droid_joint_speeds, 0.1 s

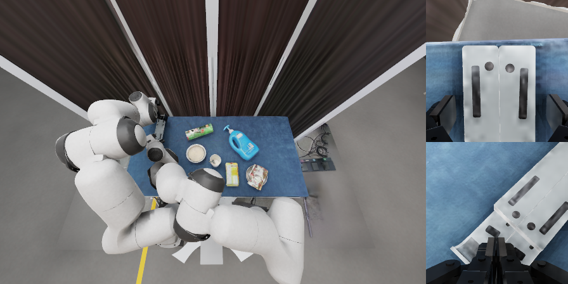R joints 77 59 -20 -90 18 182 -35, 444 426 29, 46 41 -79, 68 -73 2, 1. L joints 16 38 0 -109 -6 156 -24, 640 434 29, 16 0 -99, 1 -100 0, 72. Camera 121 -1 898, 38 3 -93, 4 -100 -1

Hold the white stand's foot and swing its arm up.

[-0.01, 0.00, 0.01, 0.00, -0.02, 0.00, 0.01, 1.00, 0.01, 0.01, -0.01, 0.00, 0.00, 0.01, 0.01, 0.15]
